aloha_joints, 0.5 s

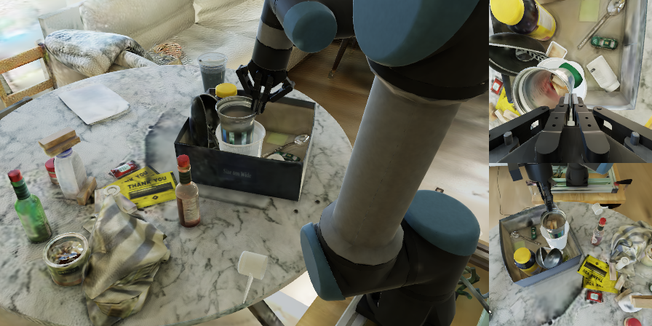R joints -219 -99 123 -119 -80 30, 433 -122 215, 18 8 -98, -91 -36 -20, 4. Camera -57 548 715, 49 -61 -62, -79 -62 0
[-3.820, -1.731, 2.148, -2.083, -1.396, 0.522, 0.04]

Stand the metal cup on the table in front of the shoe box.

[-3.823, -1.784, 2.080, -1.969, -1.395, 0.519, 0.04]
